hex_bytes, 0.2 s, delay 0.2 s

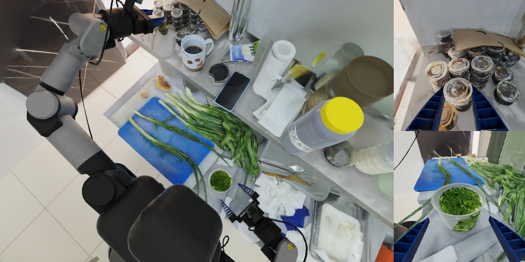R 157 933 3, -63 29 72, 75 0 66, 102. L -149 585 655, 63 42 65, 72 0 -70, 39. Camera 1014, 0 95 31, 100 0 0

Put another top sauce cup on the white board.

800800800800800800000852805781800800800AEB
